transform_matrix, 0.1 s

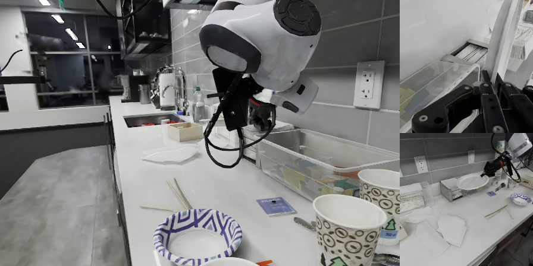R 671 -114 186, 54 62 -56, 25 52 82, 8. Camera 142 -521 302, 63 74 -22, 76 -65 -4
matrix: -0.802 0.251 0.543 0.671 0.585 0.518 0.624 -0.114 -0.125 0.818 -0.562 0.186; gripper: 0.008

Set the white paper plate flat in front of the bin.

matrix: -0.777 0.250 0.577 0.654 0.607 0.542 0.582 -0.079 -0.167 0.802 -0.573 0.176; gripper: 0.000
